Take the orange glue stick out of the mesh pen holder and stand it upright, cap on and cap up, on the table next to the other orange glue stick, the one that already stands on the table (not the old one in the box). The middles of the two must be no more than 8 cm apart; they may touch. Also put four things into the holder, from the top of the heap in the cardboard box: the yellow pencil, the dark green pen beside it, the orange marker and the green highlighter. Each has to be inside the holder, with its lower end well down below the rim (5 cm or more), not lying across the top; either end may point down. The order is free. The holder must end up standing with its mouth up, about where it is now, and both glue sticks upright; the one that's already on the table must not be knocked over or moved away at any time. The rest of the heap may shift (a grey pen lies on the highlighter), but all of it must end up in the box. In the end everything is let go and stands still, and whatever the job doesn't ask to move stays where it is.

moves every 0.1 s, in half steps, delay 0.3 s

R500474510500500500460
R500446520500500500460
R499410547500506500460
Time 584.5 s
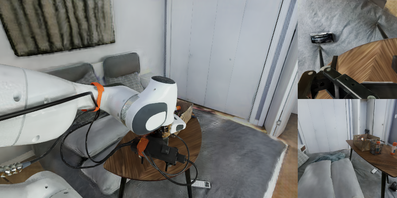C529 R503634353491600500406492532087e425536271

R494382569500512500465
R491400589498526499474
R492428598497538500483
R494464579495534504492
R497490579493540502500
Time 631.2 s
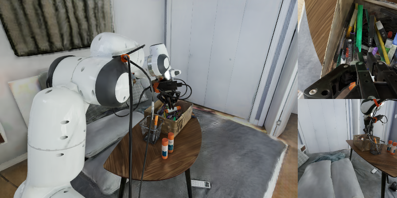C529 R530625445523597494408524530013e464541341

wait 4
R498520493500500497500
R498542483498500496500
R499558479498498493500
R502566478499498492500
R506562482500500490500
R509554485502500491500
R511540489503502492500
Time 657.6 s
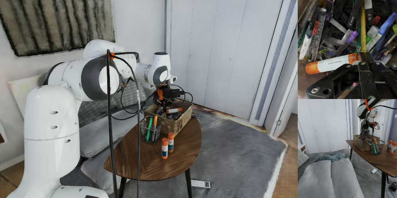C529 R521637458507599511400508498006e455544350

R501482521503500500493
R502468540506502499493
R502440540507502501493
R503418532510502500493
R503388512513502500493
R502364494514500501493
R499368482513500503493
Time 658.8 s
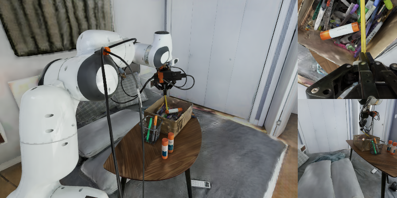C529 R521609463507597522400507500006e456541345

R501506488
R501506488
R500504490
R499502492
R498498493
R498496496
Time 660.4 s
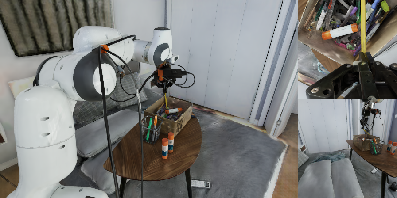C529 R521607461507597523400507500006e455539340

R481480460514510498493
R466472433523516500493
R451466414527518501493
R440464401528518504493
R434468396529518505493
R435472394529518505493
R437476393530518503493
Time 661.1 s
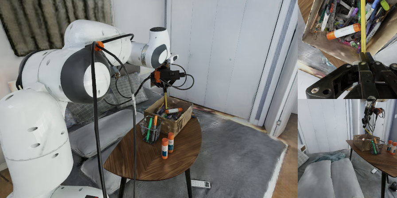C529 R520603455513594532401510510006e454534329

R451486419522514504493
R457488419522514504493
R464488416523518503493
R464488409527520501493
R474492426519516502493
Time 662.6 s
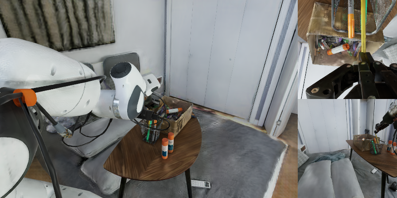C529 R500612421525575561407501537006e444531281

R523538500500506500493
R524532501500506500493
R524530501500506500493
R524528501499506502493
R524526501499506502493
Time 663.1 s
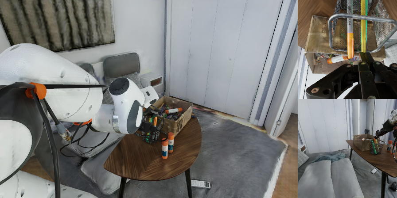C529 R500620420526574563408500538006e444530285

R526526500499506502493
R524526498500506500493
R524524498
R523518500499506502515
R524512501499506502515
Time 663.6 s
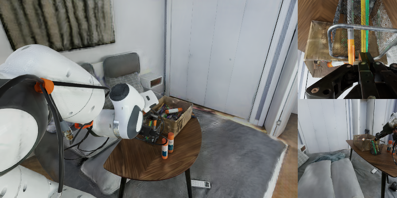C529 R500624419526573563408499539006e444529288

R523508503499504502514
R523506503499504502507
R524506501
R523504503
R521500506
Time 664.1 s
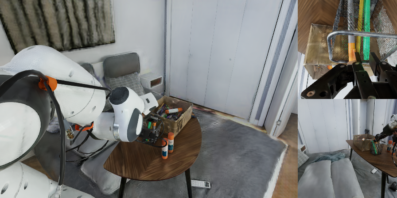C529 R500626419526573563408499539021e444529290

R514498508
R507498508
R502498504
hold
R494500501
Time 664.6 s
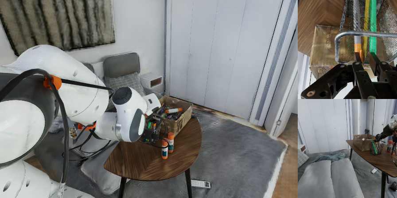C529 R503627419527573562409499541021e445529292

R493500499
R496500499
R497500498
hold
hold
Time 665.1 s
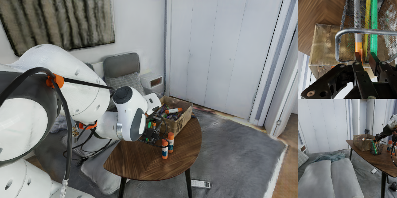C529 R503627420527573562409499541021e445528292

hold
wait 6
R500474500494498501500
R502448504490496500500
R510428523479490501494
R521418539470484502494
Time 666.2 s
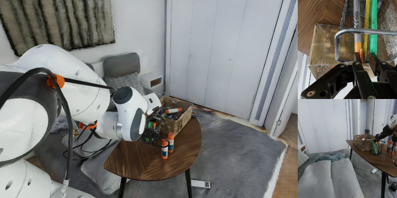C529 R503627419527574562409499541021e446529291

R529442558463480502495
R538470572460478502500
R545500583456478501500
R550518592454478500500
R555528598453478499500
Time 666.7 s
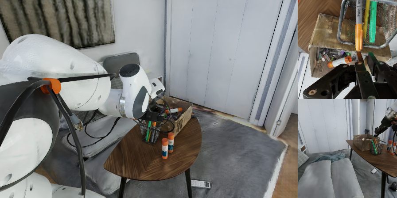C529 R504617422521583551405503532015e448529288

R559528604454478497500
R560530605457478497500
R562532603458480495500
R550526582470488497500
R547528577475492496500
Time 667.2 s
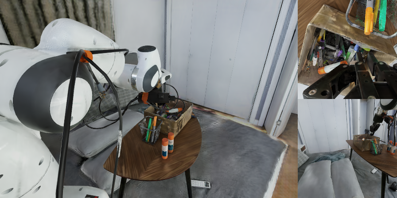C529 R510618435510596527401507514015e453530310

R543528566480494497500
R540526559482494497500
R537522547487496497500
R535522543490498497500
R533522536490500497500
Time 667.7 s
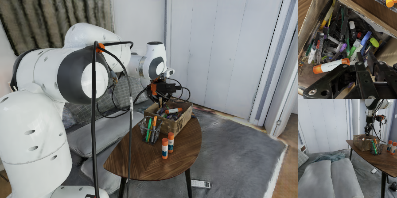C529 R515622446509599513400508504015e454534331

R530522533491500498500
R528522532492500497500
R525522530494500498500
R525524527
R525524527496502499500
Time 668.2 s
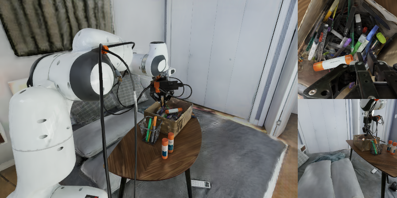C529 R518623450509599508400509501015e454538340

R523522526
R521520522
R517518518
R515516514
R513516513
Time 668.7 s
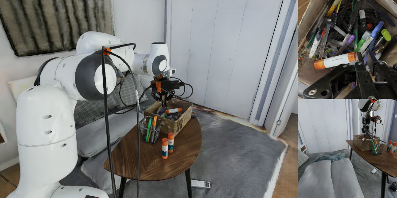C529 R520625453509599506400510500015e455541344

R511514511
R507510508
R504506505
hold
R497496500
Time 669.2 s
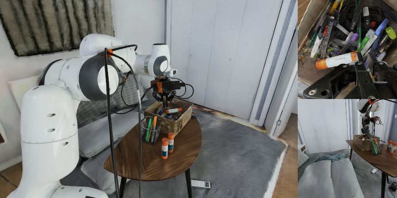C529 R522626454510599506400510500015e456542346

R497496498
R497496498
R498498496
R498498496
R498498496
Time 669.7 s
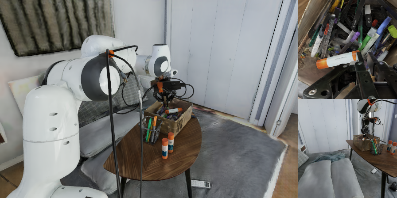C529 R522627455510599505400510500015e456543347

R498498496
R498498496
R498498496
R500520497502496507500
R502540497505494514500
R505556496507492518500
R511562499507492518500
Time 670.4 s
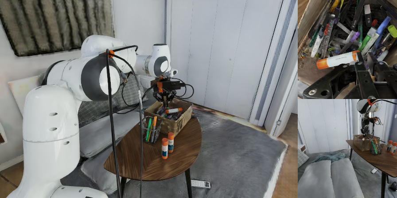C529 R522627455510599506400510501015e456543347

R515558504506492512500
R513550510507492508500
R510544513506492502500
R507532513506494499500
R507528513504494498500
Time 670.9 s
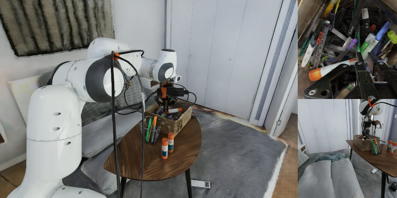C529 R522634453498600507400498500015e459544348

R509528512504494498500
R510526510504496498500
R510528510504496498500
R510530510504496498500
R510530510505496496500
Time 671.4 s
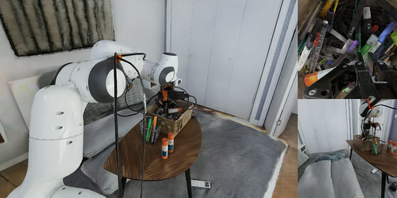C529 R522638454496600508400496499015e460546350

R510526510505496496500
R509520507505494496500
R509516507504494498500
R509512507504494498500
R509512507504496498500
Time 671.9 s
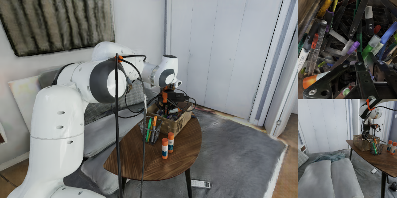C529 R522641454496600508400496499015e460546350

R509512507502496497500
R508512506
R505510504
R503506502
hold
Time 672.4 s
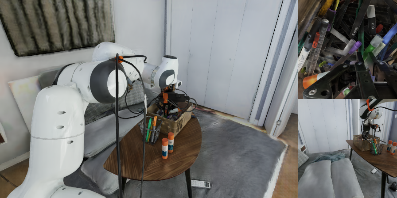C529 R523641455497600509400497498015e460546351

hold
hold
hold
R500502500500500500485
R500502500500500500485
R500502500500500500487
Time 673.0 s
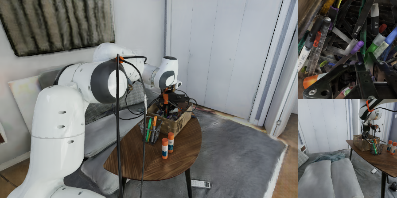C529 R523642455497599510400498497015e460547351

R500502500500500500492
R500500500500500500492
R500500500500500500492
R500500500
R500500500
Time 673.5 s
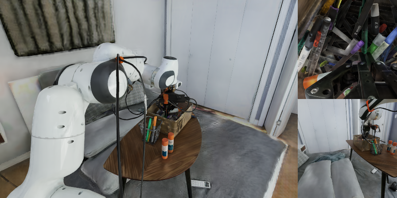C529 R523642455497599510400498497008e460547351

R500500500
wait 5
R494494498507496501492
R490486497514490501492
R489476494522492502492
R489468489526494502492
R489460494526496502492
R489454501522498502492
R489452507514500501492
R493454512510500500492
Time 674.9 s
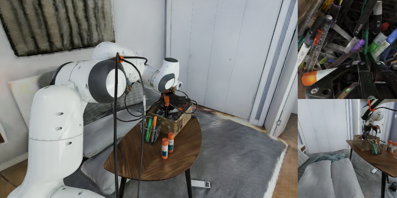C529 R523642456496598519400498493008e460545348

R496460512507500501492
R496470512
R495476509
R497478508
R498480506
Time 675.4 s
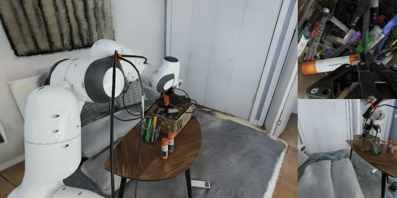C529 R522638458496597526400498493008e459542345

R498480506
R498484503
R497488500
R497494498
R498496496
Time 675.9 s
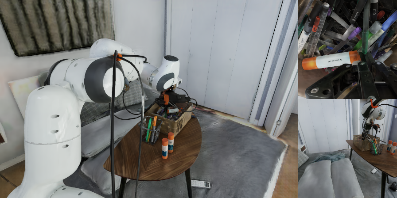C529 R522636459496596527400498493008e459542345

R499498494
R499500494
hold
hold
hold
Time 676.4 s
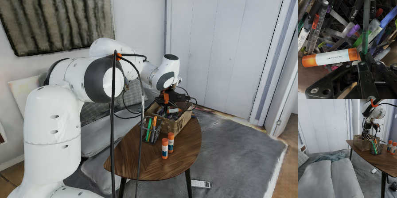C529 R522635459496596527400498493008e459542345

hold
R499492517
R499482537
R497472556
R499468570501502498492
R505452559504502498492
R508438542507502498492
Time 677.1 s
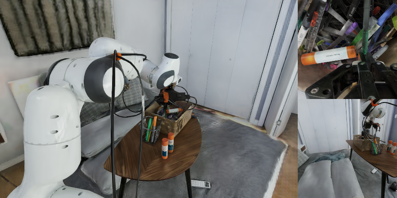C529 R521633460495596527400497492008e459542345

R511414519508502499492
R509394502510502500492
R503400492510500500492
R499412489509500502492
R496448492
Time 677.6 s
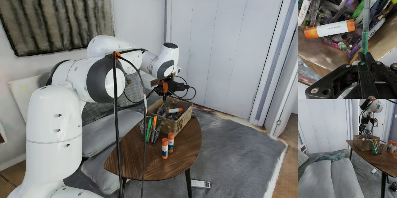C529 R521620468495595531400498493008e460543346

R495480496
R496504502
R496512505
R496514505
R498514506
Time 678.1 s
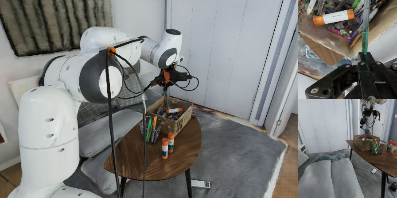C529 R522605466495593536400497493008e459539341

R499514504
R500510503
R502506504
hold
hold
R502498504
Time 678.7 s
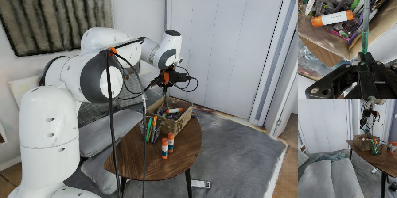C529 R521607466494593535400497492008e459540341

R500498503
R502498504
R500498503
hold
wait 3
R493490479507506498492
